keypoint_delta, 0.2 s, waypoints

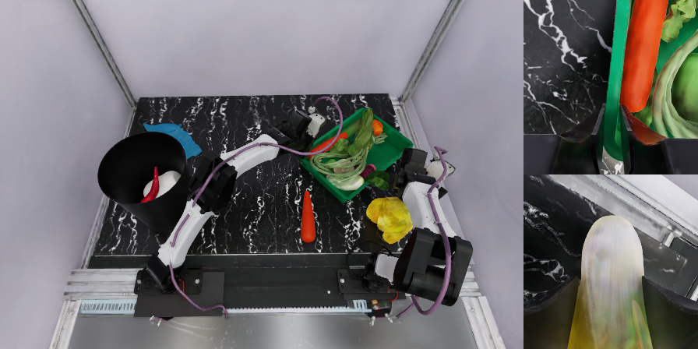R 464 841 403, 66 72 22, 48 -18 -86, 64. L 144 877 632, 53 68 50, 70 -3 -71, 16. Camera 936, -2 86 52, 100 2 0

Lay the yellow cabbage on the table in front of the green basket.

R501516502514498464476513533 L500499502489500511511500489
